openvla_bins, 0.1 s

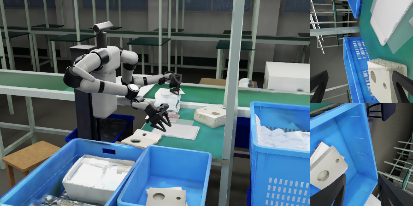R 56 116 1548, 67 73 -16, 51 -60 -61, 43. L 150 -92 2071, 23 63 -74, -9 77 63, 88. Camera 812, 0 -94 -34

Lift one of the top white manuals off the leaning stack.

132 118 135 129 114 117 125 127 133 131 129 128 128 255
